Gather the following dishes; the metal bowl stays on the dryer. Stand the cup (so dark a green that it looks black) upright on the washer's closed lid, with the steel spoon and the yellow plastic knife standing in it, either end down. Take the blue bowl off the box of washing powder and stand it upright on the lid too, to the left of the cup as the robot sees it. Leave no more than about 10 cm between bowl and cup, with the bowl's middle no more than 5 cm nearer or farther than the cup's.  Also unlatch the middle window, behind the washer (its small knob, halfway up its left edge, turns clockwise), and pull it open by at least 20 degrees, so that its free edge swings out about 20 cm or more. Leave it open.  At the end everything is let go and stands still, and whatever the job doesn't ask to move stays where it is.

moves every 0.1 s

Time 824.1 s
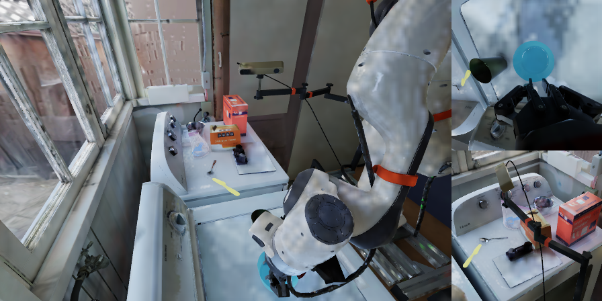C533 R532644319489596525505526404034e602499359

R471498532497509502507
R470498532497509503500
R469499533498509503500
R469500534498509504500
R471501535498509504500
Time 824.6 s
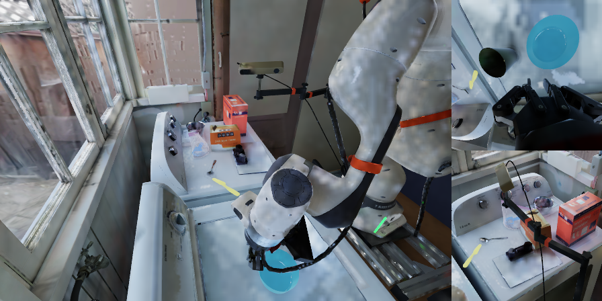C533 R521642332488596524491523403038e600499363

R473503536498510504500
R475504538498510504505
R477505539498510503505
R480506541497510503507
R483507542497510503500
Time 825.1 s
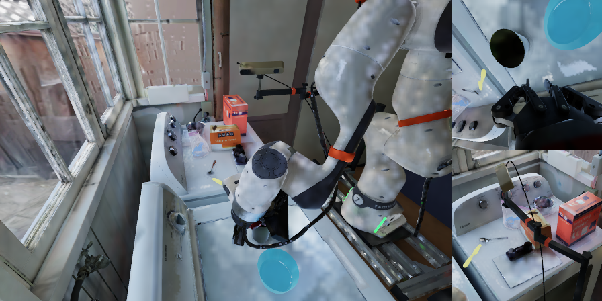C533 R512641345485596523479520404044e599499366

R486508543497510504500
R491510544497510503500
R496510544497510503500
R500509545497510503500
R503509545497511503500
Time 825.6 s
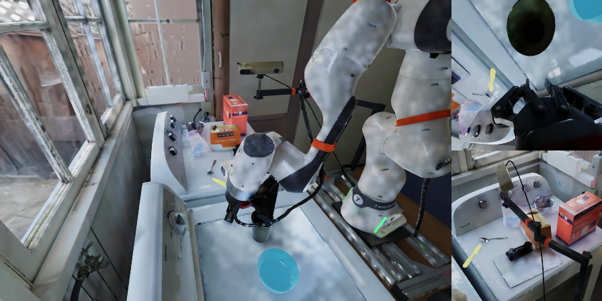C533 R507642364482596522464515408045e598499371

R506508546497511503500
R509506546497510504500
R511505546497510504500
R515504545497510504500
R517502545497510504500
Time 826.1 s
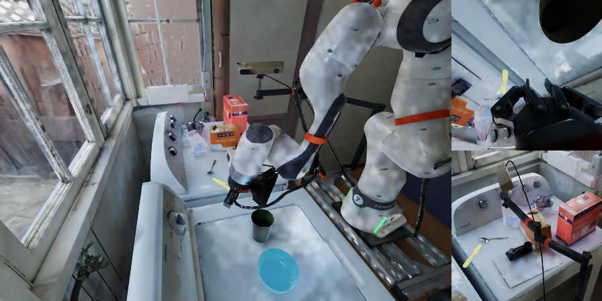C533 R508644381480596522452510413045e598499375

R518501545497510504500
R519500545497511504500
R519500545497511504500
R519501543497510504500
R515500531497507503500
